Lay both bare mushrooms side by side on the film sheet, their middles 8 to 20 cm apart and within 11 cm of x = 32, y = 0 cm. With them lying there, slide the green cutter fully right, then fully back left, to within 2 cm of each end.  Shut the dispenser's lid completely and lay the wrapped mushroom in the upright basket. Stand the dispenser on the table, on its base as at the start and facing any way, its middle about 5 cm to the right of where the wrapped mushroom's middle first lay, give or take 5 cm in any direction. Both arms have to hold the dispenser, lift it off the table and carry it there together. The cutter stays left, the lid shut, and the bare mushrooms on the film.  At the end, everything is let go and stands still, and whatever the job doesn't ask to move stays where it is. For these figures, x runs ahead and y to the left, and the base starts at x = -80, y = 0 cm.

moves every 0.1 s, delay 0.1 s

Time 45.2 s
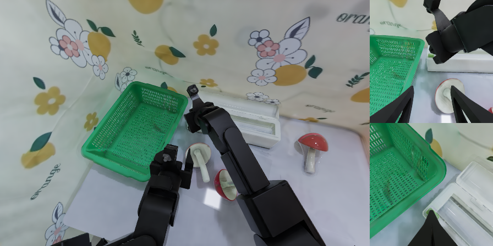C561 R506628333464571561586500551000e567610239 L499613293521537591598499478051e422603224

R499498501 L497499500
L498499500
hold
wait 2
R501505501
R501511502499501501500
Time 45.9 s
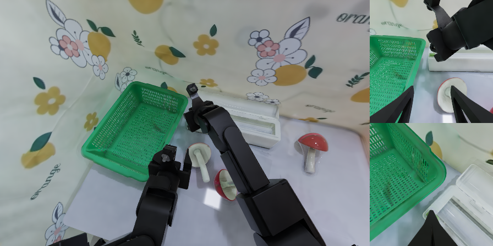C561 R506627333464570561586500551000e567610240 L498613293520537591598500478051e421603224

R503519500
R504522498
R505520496e510499499
R506519493e511499498
R504516493498500497500
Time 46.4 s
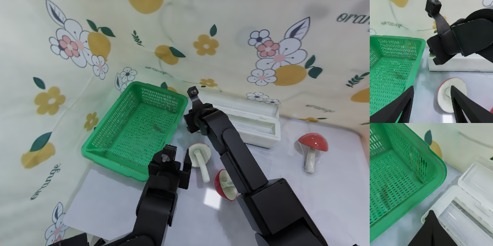C561 R506631335462568563586501550000e568610240 L498613293520537591598500478051e421603224

R505515494497501498500
R509515492496501498500
R514515491496501498500
R528515487496503498500
R539515483496505498500
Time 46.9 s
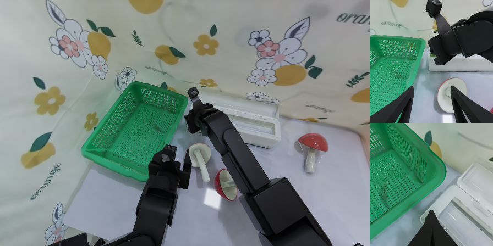C561 R507631334462568563586500551000e571609240 L498613293520537591598500478051e421603224

R553515479496508498500
R560515477496509498500
R564516475496509498500
R565516475496509498500
R565516475496509498500
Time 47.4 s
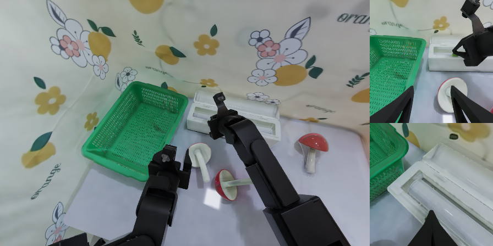C561 R531631328469567567591501541000e584608228 L498613293520537591598500478051e421603224

R565516475496509498500
R565516475495509498500
R565517475495509498500
R565517475495509497500
R566517474495509497500
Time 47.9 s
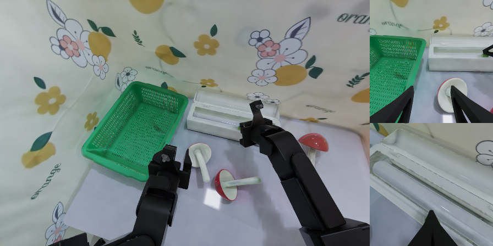C561 R557631322476567571595501531000e598603216 L498613293520537591598500478051e421603224

R565517474495509498500
R564518473494509498500
R553518476494508497500
R542518479494506497500
R524518483494504499500
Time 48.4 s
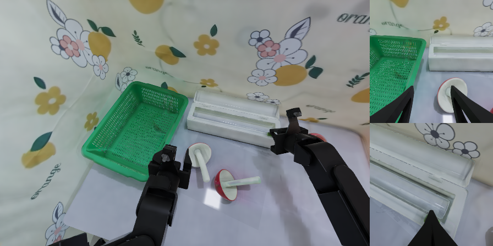C561 R578631317484567572598500522000e607597207 L498613293520537591598500478051e421603224

R515518485495503499500
R509518486495503500500
R509518487494502499500
R508518487494502499500
R508518487494502499500
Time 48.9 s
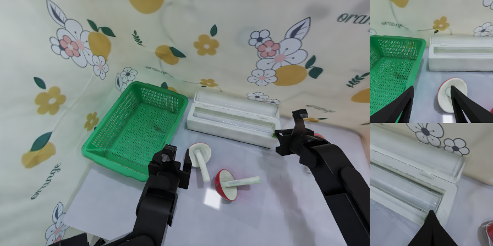C561 R582631316485567573598500520000e608596206 L498613293520537591598500478051e421603224

R508518487494502500500
R508517487495502500500
R496518490495501499500
R484518494494499499500
R466516500495497500500
R448517504495494501500
R440517506495493501500
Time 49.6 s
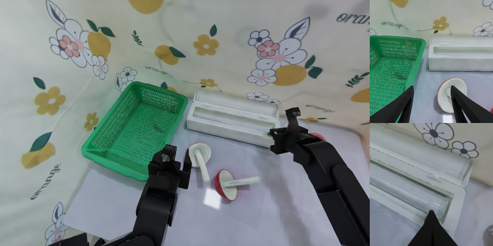C561 R572631319483568572597499524000e604599210 L498613293520537591598500478051e421603224

R440516507495493501500
R440516507495493501500
R440516507495493501500
R440516508496493501500
R441516508496492500500
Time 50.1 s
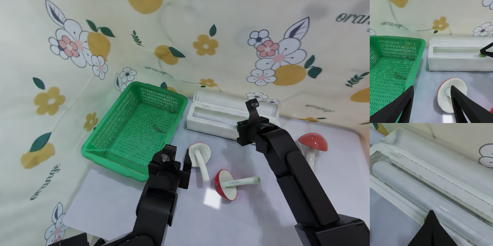C561 R547631325475568569594499534000e592606221 L498613293520537591598500478051e421603224

R441516508495492500500
R441517508495492499500
R442517508495493499500
R443517507495493499500
R455517504495494499500
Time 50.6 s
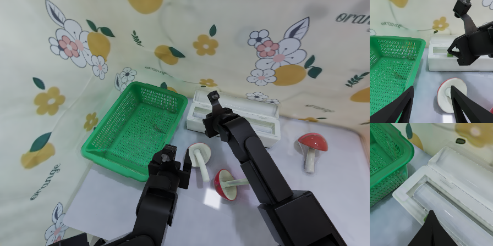C561 R519631332466568565589500546000e578609234 L498613293520537591598500478051e421603224

R465517502495496499500
R483515498496498498500
R494516495496499498500
R500515493496500498500
R501515493496500498500
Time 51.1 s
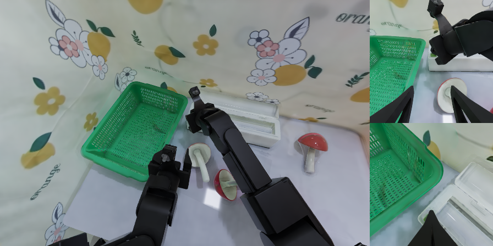C561 R507631335462568563586501551000e570609241 L498613293520537591598500478051e421603224

R501515493496500498500
R501515493496500498500
R501514493496500498500
R501515493496500498500
R500506496496500499500
R500498500496500499500
R509488496497502499500
R518479492497504500500
R537481483497507502540
R560493475496511502540
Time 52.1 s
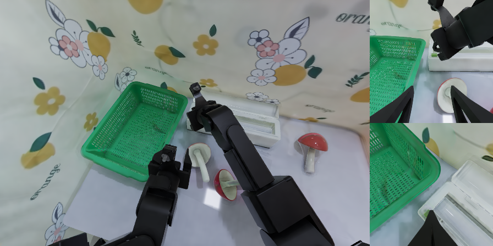C561 R510626333465572560587502550004e572609240 L498613293520537591598500478051e421603224

R573507466493513501540
R570506465493513501523
R567500469495513501510
R567500469495513501500
R569503467494513501500
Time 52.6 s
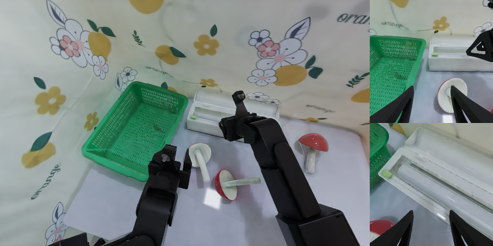C561 R544627320475577558595509529051e587607222 L498613293520537591598500478051e421603224

R570504467493513501500
R570504467493513500500
R570505468494513500500
R569507466494513500500
R569508465493513499500
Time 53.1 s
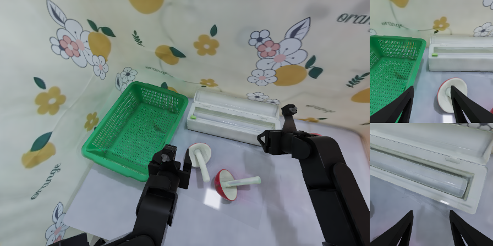C561 R576629307483583554599515508051e600600205 L498613293520537591598500478051e421603224

R569508466492512500500
R569509467492512500500
R572512466492513499500
R569515464492513500500
R556513469492511499500
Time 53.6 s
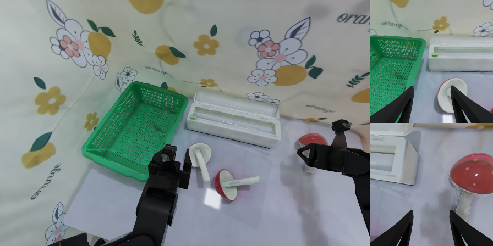C561 R603631296490587549598517490051e609592194 L498613293520537591598500478051e421603224

R544511475493509499500
R522506485497505500500
R513505488497502499500
R505504491
R505503492
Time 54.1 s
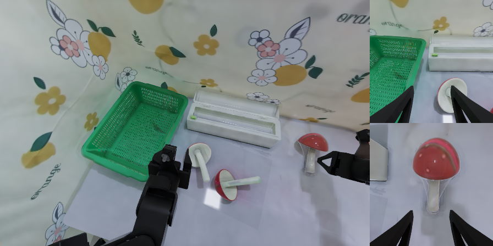C561 R616633290495589545597516481051e613588190 L498613293520537591598500478051e421603224

R505504492
R505504492
R504503493
R503501496
R502500499
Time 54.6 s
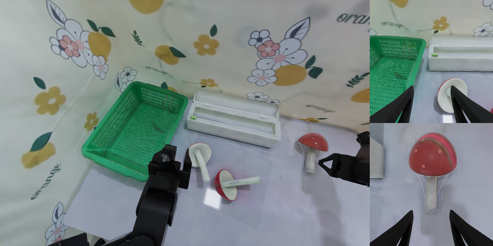C561 R617634289495590544597515480051e613587189 L498613293520537591598500478051e421603224

hold
hold
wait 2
R499514507501500502500
R498529515501500504500
R497536516500501504500
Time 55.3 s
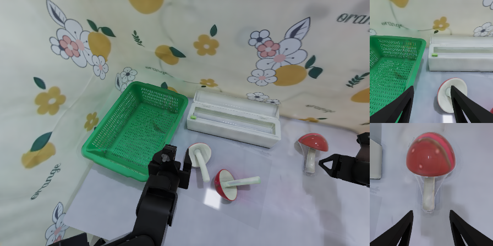C561 R619637289495590544597515480051e613588190 L498613293520537591598500478051e421603224

R493530521501500503500
R490525518
R490525516
R490514513500500502460
R492506509500500502460
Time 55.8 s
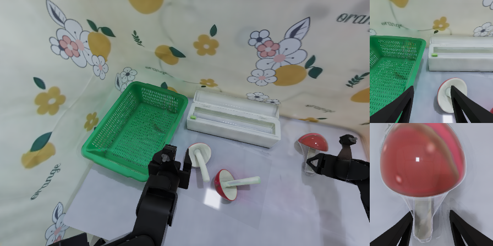C561 R619650294493590544596518479045e612591197 L498613293520537591598500478051e421603224

R492500508501499501462
R492499508502499501478
R493499508502499501478
R493499508501499501478
R494499506
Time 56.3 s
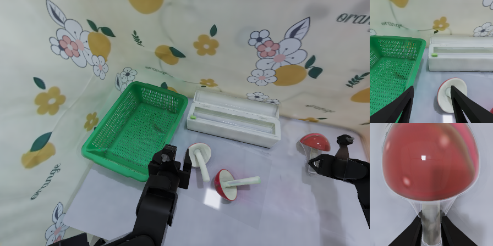C561 R618651295492590544596518480023e612592198 L498613293520537591598500478051e421603224

R496499504
R498500501
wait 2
R495483502
R491466503
R485444507503499500490
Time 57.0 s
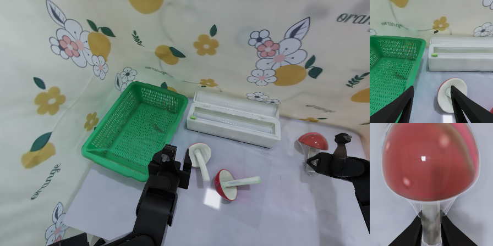C561 R615647296491591541596519479023e611592199 L498613293520537591598500478051e421603224

R483432507504499499490
R473432511505497499490
R463439514505494499490
R449456519505486499490e514497522
R436470522505479500490e518494530
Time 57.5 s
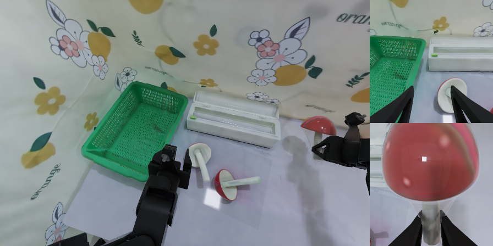C561 R600622300488590543597520486023e612593203 L498613293520537591598500478051e421603224

R435486516501476499490
R437490518501478500490
R435493518502479500490e504502543
R433495517502480500490e502501546
R434496514501478499490
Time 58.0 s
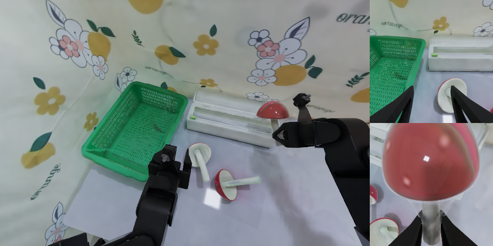C561 R570619307474589537596520519023e613594219 L498613293520537591598500478051e421603224

R440495517501480499490
R437498517500481501490
R435501516499481501490e485499555
R438501516500481500490e487493558
R441501517500479499490
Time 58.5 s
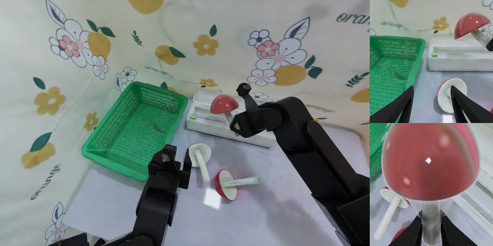C561 R535617315463589526582518555023e604596246 L498613293520537591598500478051e421603224

R440503516499481500490
R434503515498481500490
R437502515498481500490e469484557
R439502517498482500490e469476558
R444503519500481497490
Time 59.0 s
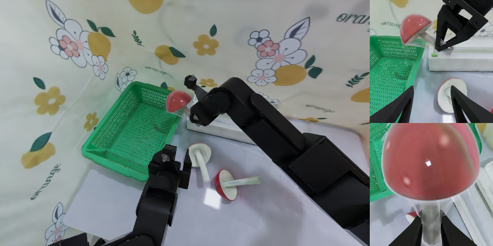C561 R506617321455589513560519578023e590593269 L498613293520537591598500478051e421603224

R439504517498482499490
R437507515498481499490
R440509517498481499490e448466544
R456530516498488498490e455472532
R472550516499494496490
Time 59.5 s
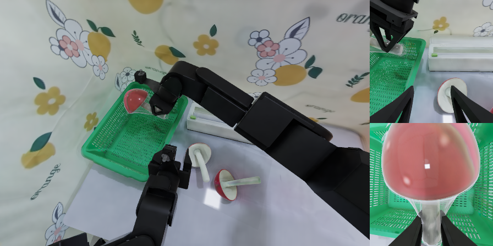C561 R474617328452588498528518594023e567581290 L498613293520537591598500478051e421603224

R491567507496499496490
R501570501496502496490
R507554500497503496490
R506540497496502497490
R502529495497501499490
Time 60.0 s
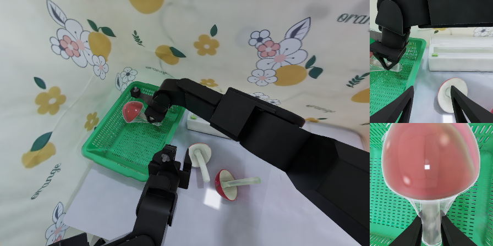C561 R467642332454589496525517595023e553576294 L498613293520537591598500478051e421603224

R503526496
R504517496498501499530
R504510496498501499530
R501505496499501500527
R502504496499501500507
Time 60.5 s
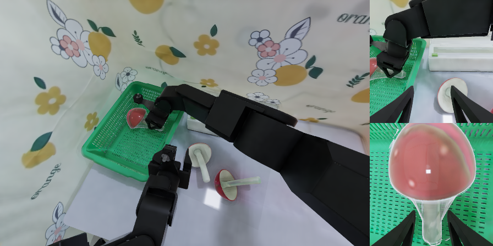C561 R468647331455589495526518595048e550576294 L498613293520537591598500478051e421603224

R501504496
R501504496
R502504496
R501504496
R501503496
R501501498
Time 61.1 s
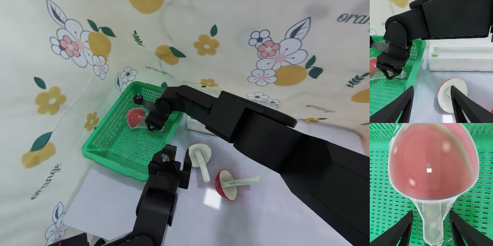C561 R468648331455589495526519595051e550576294 L498613293520537591598500478051e421603224

hold
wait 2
R506481501
R512464502
R521445504501500503500
R527437504502499503500
